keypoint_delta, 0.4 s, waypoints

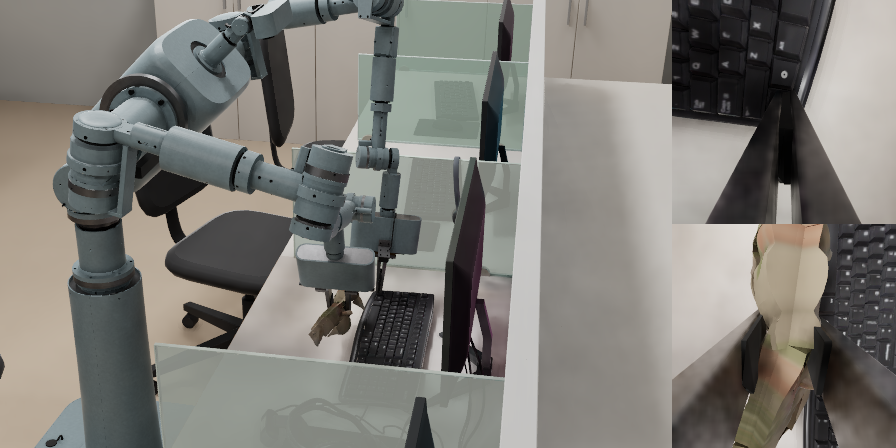R 8 1020 1768, 6 94 33, 98 0 -18, 28. L 101 1076 1979, -9 98 -15, -100 -9 3, 0. Camera 1113, 0 42 91, 100 0 0

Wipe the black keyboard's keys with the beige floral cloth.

R602503492507499498496499500 L500500500
